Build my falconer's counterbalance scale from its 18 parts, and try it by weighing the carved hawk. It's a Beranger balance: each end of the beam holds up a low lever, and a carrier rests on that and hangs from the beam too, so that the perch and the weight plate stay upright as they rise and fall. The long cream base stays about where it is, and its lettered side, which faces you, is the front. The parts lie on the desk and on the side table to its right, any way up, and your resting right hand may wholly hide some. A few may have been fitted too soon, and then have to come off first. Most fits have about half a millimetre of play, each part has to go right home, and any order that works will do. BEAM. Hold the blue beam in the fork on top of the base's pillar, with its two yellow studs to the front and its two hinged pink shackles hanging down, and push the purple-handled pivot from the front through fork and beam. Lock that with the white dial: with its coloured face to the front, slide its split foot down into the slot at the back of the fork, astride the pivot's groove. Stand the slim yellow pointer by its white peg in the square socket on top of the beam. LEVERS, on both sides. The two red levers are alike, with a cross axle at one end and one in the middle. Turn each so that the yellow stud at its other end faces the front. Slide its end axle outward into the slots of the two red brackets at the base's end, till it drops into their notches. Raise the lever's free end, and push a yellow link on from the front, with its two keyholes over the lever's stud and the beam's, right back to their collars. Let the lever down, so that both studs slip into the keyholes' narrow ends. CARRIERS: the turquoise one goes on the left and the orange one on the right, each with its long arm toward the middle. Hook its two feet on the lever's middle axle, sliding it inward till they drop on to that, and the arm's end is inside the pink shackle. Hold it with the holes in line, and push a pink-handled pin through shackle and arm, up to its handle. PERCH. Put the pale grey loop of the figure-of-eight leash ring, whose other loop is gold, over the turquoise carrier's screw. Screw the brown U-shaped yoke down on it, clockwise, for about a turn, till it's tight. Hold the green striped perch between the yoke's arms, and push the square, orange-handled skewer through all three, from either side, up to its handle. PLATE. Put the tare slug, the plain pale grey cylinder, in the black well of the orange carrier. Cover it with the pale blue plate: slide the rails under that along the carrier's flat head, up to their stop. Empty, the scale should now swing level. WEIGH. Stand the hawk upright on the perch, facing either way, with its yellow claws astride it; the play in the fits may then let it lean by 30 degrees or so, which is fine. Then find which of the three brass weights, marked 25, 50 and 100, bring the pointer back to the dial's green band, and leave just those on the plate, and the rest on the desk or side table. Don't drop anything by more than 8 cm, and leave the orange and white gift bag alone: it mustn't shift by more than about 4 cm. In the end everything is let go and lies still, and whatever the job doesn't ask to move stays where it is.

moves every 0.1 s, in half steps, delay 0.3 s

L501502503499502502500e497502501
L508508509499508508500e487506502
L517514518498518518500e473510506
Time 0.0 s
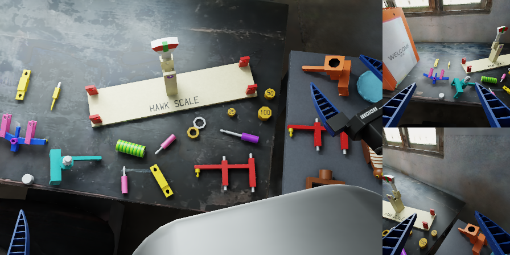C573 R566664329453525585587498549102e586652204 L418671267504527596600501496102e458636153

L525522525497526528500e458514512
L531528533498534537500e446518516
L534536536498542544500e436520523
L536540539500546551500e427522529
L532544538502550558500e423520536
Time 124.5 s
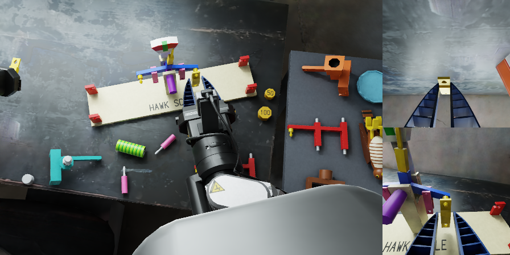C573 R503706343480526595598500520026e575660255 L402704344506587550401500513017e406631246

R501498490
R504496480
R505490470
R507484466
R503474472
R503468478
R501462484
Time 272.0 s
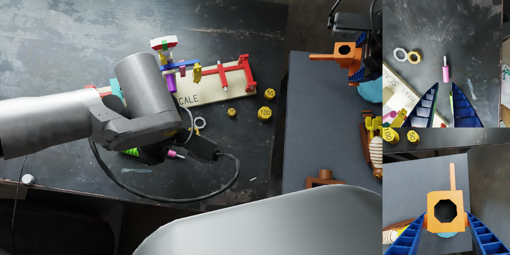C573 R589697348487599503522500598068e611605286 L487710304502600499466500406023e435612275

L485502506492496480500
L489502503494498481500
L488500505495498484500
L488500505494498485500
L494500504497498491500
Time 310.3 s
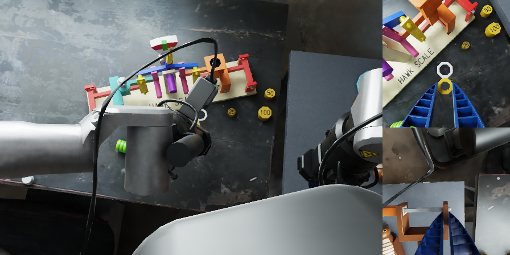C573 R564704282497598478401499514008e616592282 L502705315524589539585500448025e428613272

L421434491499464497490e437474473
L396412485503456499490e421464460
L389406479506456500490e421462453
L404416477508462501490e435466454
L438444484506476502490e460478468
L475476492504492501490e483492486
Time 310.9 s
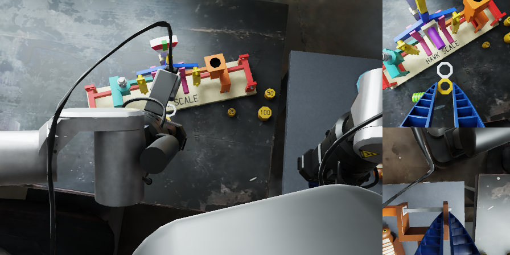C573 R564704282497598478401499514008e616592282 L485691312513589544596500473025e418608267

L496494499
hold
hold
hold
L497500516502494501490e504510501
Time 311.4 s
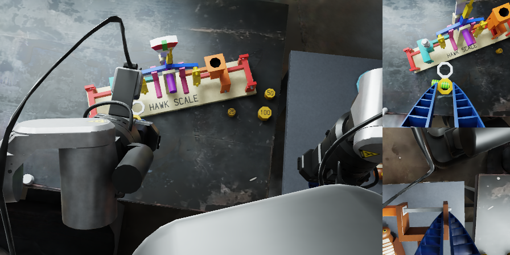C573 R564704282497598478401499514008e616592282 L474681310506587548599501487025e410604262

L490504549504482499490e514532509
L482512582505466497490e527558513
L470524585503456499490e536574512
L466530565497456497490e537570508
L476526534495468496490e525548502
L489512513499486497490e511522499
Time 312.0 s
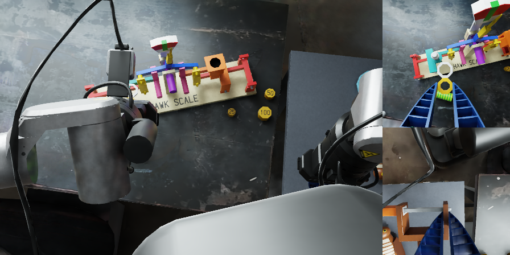C573 R564704282497598478401499514008e616592282 L471683319499586551600501500025e412609263

L501502503
hold
hold
hold
hold
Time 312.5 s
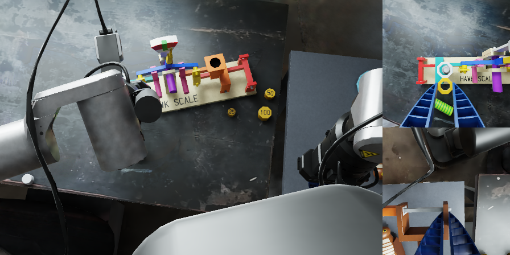C573 R564704282497598478401499514008e616592282 L466687327489587548598500522025e418620264

hold
L502502501
L502506501501500503490
L502508501503500503490
L501510498503500503490
L499510497
L501510496
L501508498
L501508498
L498510499
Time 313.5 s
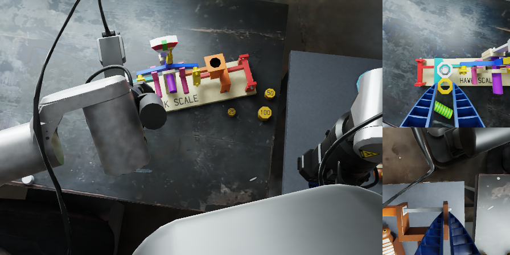C573 R564704282497598478401499514008e616592282 L467688328488586550598501522025e418621264

L500510500
L500508500
L500508500
L498510499
L498510499
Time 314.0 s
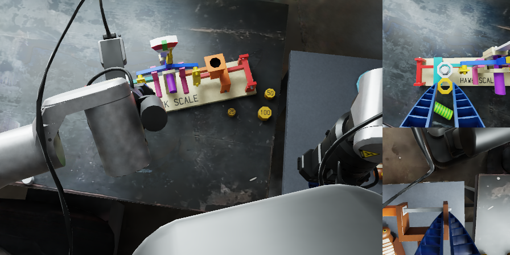C573 R564704282497598478401499514008e616592282 L467690328488586550598501522025e418622264

L499510497
L499508496
L501510496
L503510499
L503510499
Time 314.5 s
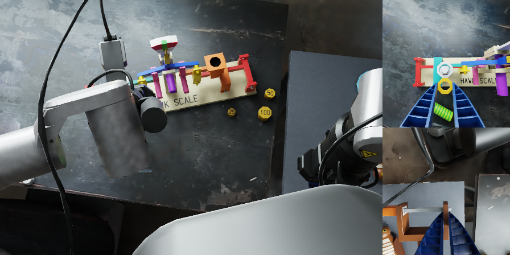C573 R564704282497598478401499514008e616592282 L467692328488586550598501522025e419622264

L502508501
L500506500
hold
hold
hold
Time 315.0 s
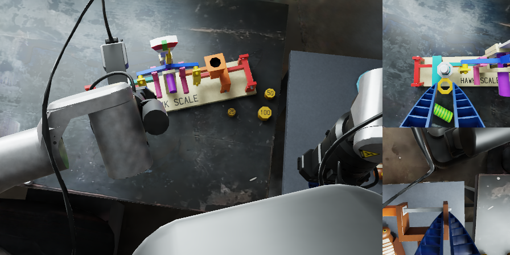C573 R564704282497598478401499514008e616592282 L467693327488586550598501522025e419623264

hold
L500502500500500500514
L500500500500500500512
L500500500500500500510
hold
hold
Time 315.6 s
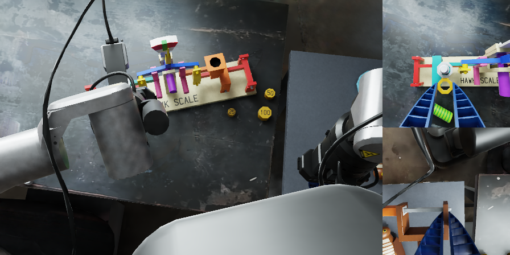C573 R564704282497598478401499514008e616592282 L467694327488586550598501522030e419623264

hold
L502490494
L502480488
L504464480
L506450477
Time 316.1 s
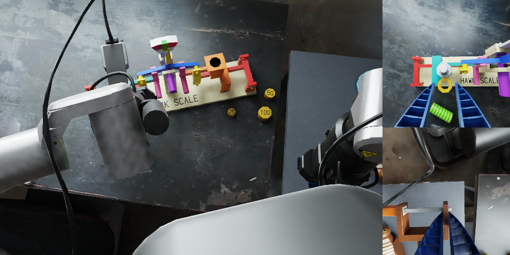C573 R564704282497598478401499514008e616592282 L467694327488586550598501522035e419623264

L506466487
L502486501
hold
hold
hold
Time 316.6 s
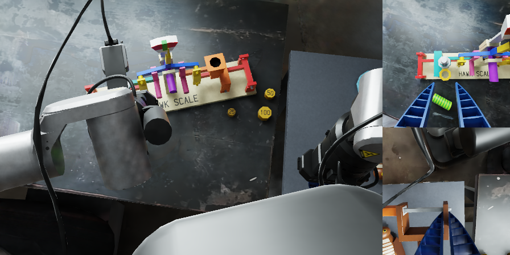C573 R564704282497598478401499514008e616592282 L469687323488586550598501521035e417621263

hold
L504496499510496489500
L510494495522494478500
L513498487524494472500
L513500485522496471500
L513498487521498469500
L513496485521498469500
L511496485521500469500
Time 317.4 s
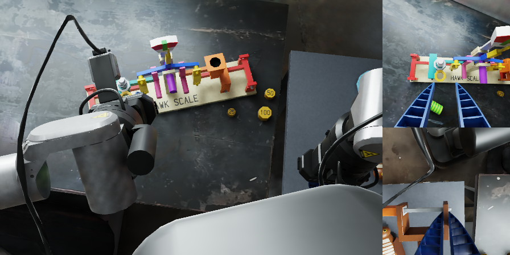C573 R564704282497598478401499514008e616592282 L471685323499578562595482524035e411624257

L516498484519504468500
L511498485517504468500
L514494483515506467500
L514494483512510468500
L514494483512514468500
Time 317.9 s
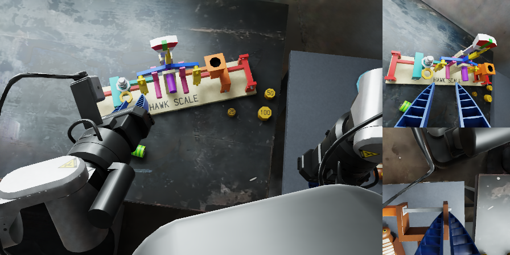C573 R564704282497598478401499514008e616592282 L474683321518564575587454518035e403628243

L511494485510516470500
L511496485507518471500
L513492487505520472500
L511492485500524473500
L513490487497526476500
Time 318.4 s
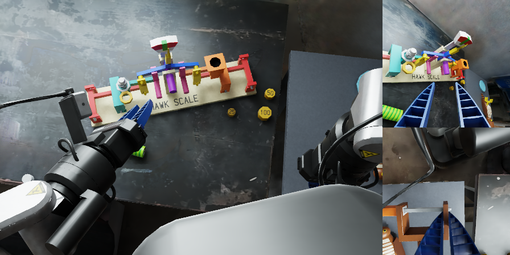C573 R564704282497598478401499514008e616592282 L479680317543545578570429502035e397630227

L513492487494528479500
L516490488490532484500
L514492488487532487500
L514490488485532495500
L517494487482532498500
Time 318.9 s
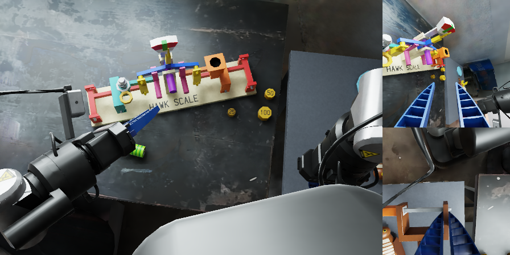C573 R564704282497598478401499514008e616592282 L484677313571531563548413488035e395627224

L516492488480532504500
L514496490479530508500
L516496490477528512500
L516498490474526515500
L514498490475524517500
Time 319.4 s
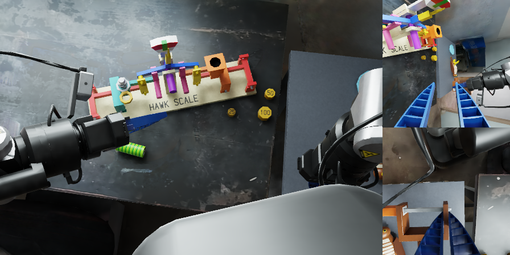C573 R564704282497598478401499514008e616592282 L488675310586535538541409491035e395616238

L511500491477522520500
L508502494487514513500
L508502496487510515500
L506508489479510520500
L508500494486510517500
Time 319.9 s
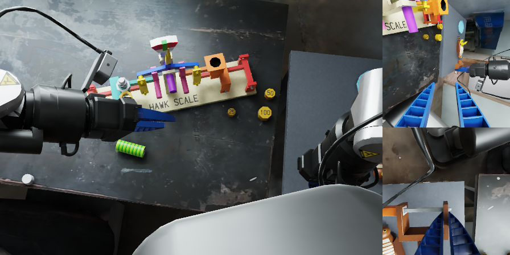C573 R564704282497598478401499514008e616592282 L491675307585552508552414502036e403602255

L506502496489508515500
L504508493484508518500e529490526
L508504494486508518500e530496524
L508502496486506518500
L508502496485506520500
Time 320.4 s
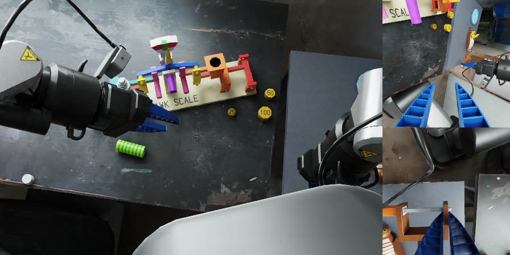C573 R564704282497598478401499514008e616592282 L492676305577564494564424510036e411595263

L506506496486506518500
L504508495487504521500
L504508495486502523500
L506506496487504521500e534506519
L504508495487502521500e530514518
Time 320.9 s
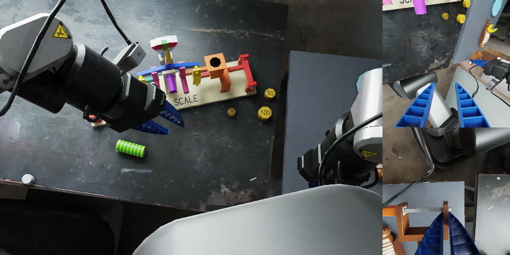C573 R564704282497598478401499514008e616592282 L494677304565574481576438517036e420593269

L506508496487500521500
L506508496487500521500
L503504499494500513500
hold
Le496508499
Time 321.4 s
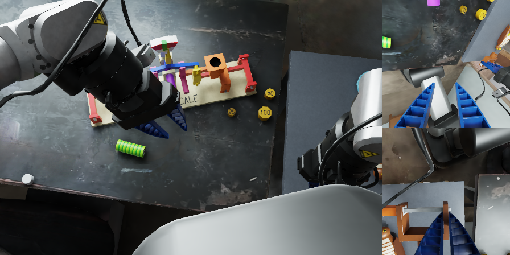C573 R564704282497598478401499514008e616592282 L495678303551581472586454523036e428592274

Le496510499
hold
hold
hold
hold
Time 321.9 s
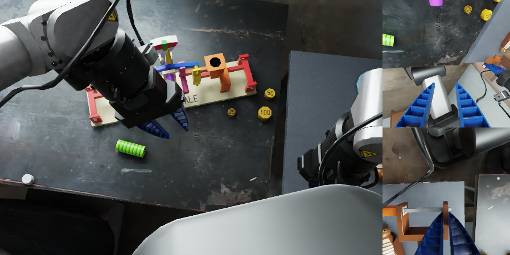C573 R564704282497598478401499514008e616592282 L495679303547583470588460525036e431593275

hold
hold
hold
R470504503492514504493
R440506504485528506493
R423508511486530510493
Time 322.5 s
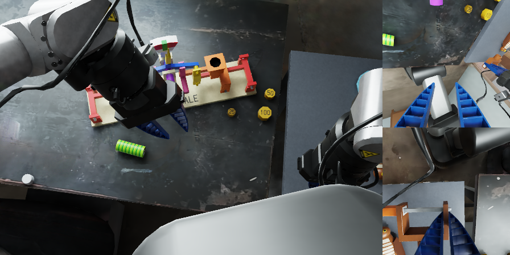C573 R564704282497598478401499514008e615593283 L495679303546583469588460524036e431593275

R423508511486530510493
R451506507489520507493
R451506507489518509493
R436506509484526510493
R451506509489518507493
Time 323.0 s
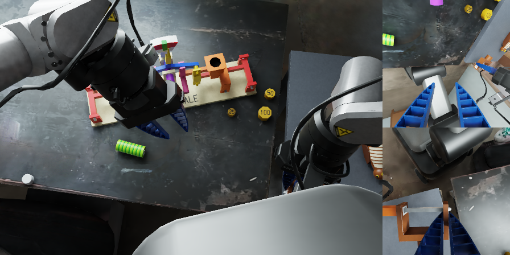C573 R550705283485594469406497535007e610598287 L495679303546583469588460524036e431593275

R452504512489518509493
R439500512484526512493
R428498521481530515493
R432496522481528515493
R439494526481528515493
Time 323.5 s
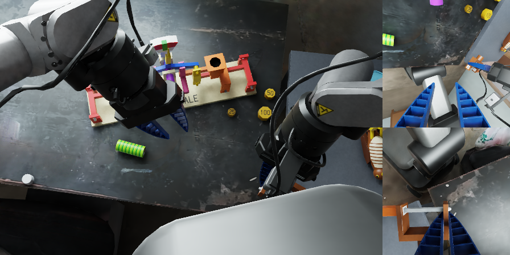C573 R537706285471588462415495552007e606603290 L495679303546583469588460524036e431593275

R439490526479528514493
R445490528479530514493
R446486529478528516493
R454484531478528516493
R455482534479528514493
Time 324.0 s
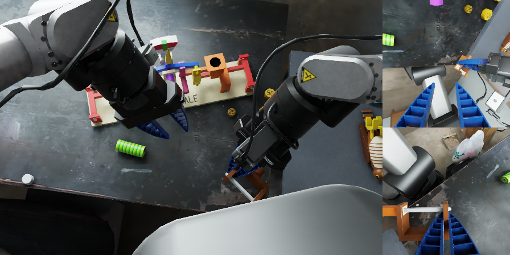C573 R520703290450575457432497573008e601611292 L495679303546583469588460524036e431593275

R458482533479526514493
R458480533478526516493
R464480534477528518493
R465480535476528515493
R470480534476526515493
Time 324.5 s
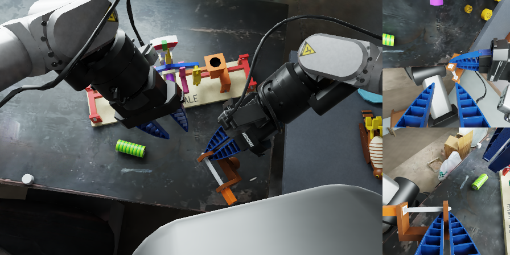C573 R508698298430558458451504587008e598619291 L495679303546583469588460524036e431593275

R468476534477526518493
R472478533477526518493
R476480528478524516493
R486490518487516508493
R486490518484516510493
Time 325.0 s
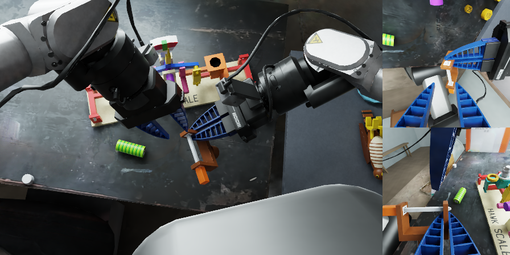C573 R500692306415540466470516594008e596626289 L495679303546583469588460524036e431593275

R479482525479522514493
R484488518481520513493
R490496511489514509493
R493498508491510508493
R491496510492510506493
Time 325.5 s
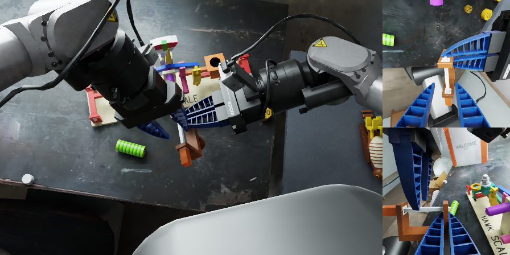C573 R495687313405523477485530594008e595632286 L495679303546583469588460524036e431593275

R491496508492510506493
R494494506492508506493
R496498501495504503493
hold
hold
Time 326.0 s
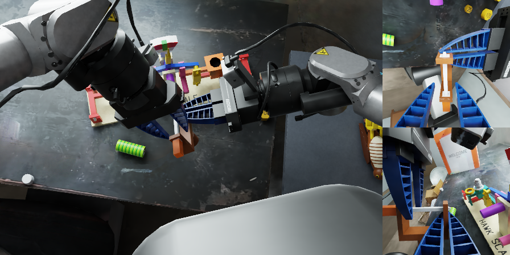C573 R493686315403516485491536593008e595635284 L495679303546583469588460524036e431593275

hold
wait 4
L505508497
L508514496
L508516494
L506512496499502502500
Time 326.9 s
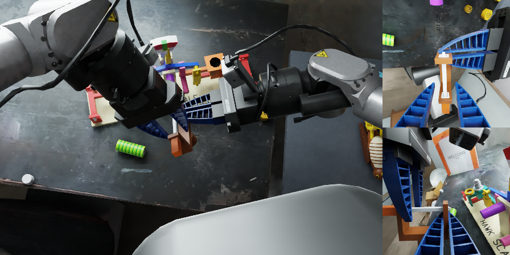C573 R493686315402515486492538592008e595635283 L495679303546583470588460525036e431593275

L506512496
L508512496e498520499
L505512497e494522498
L509508497
L508508496
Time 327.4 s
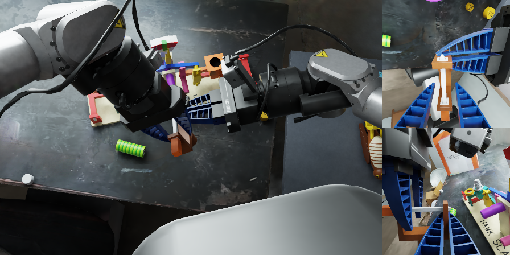C573 R493686315402515486492538592008e595635283 L496682302545584469589461524036e432594276

L508508496
L505508497
L505508497
L506510496
L506510496
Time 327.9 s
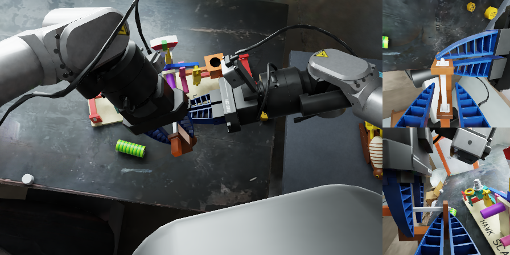C573 R493686315402515486492538592008e595635283 L498684301546583469589460524036e432597276

L503508497
L503506497
L505508497
L505510497e500514500
L503508497e498514499
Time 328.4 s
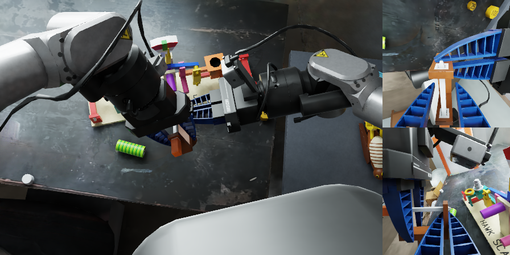C573 R493686315402515486492538592008e595635283 L498685300546583469589460524036e432598276

L505504497
L505504497
L504504499
L504502499
L502500501502500501465
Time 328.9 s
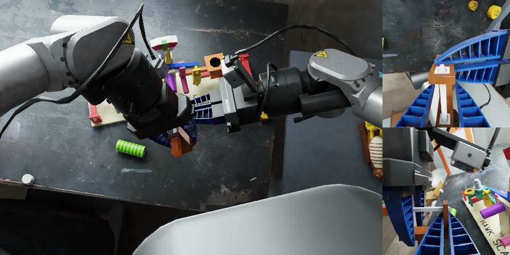C573 R493686315402515486492538592008e595635283 L499687300546583469589461524036e432600276

L502500501502500501465
L500500500500502500478
L499500502500502500479
L500500500500500500479
L502500501500500500479
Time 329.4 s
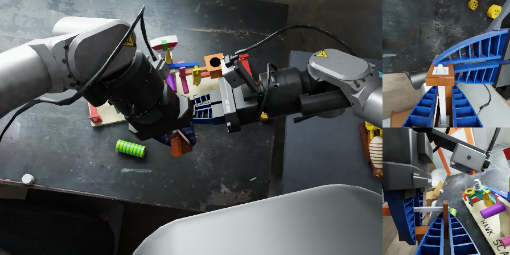C573 R493686315402515486492538592008e595635283 L499687300545584469589461524022e432600276

hold
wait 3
R500500500500500500514
R500500500500500500512
R500500500500500500509
hold
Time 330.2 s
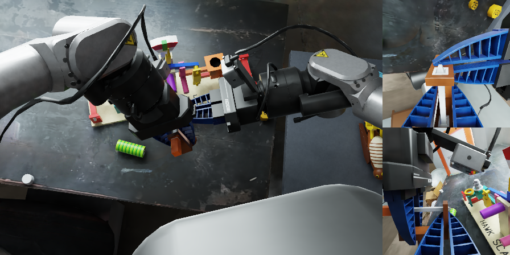C573 R493686315402515486493538592008e595635283 L499687300545584469589461524022e432600276

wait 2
R510498501
R522496503
R534492507
R539488509
R535478509
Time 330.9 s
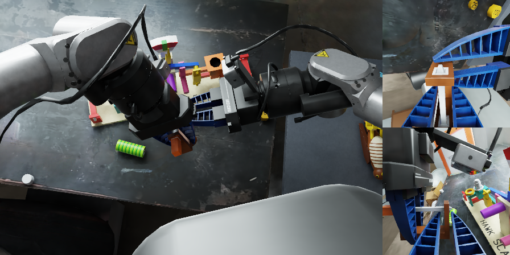C573 R494686315402515485492538592018e595635283 L499687300545584469589461523022e432600276

R529470507
R520460504
R516458503
R508474502
R503492503
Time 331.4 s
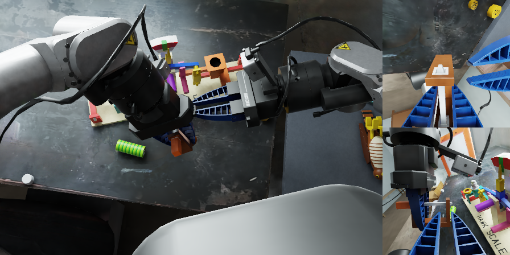C573 R501680316402515485492538592018e600631282 L500687300545584469589461523022e432600276

hold
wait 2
L491494508506506500490e496492499
L469478526522526503490e492474498
L443456547540546507490e489452494
L430436561548558509490e486436491
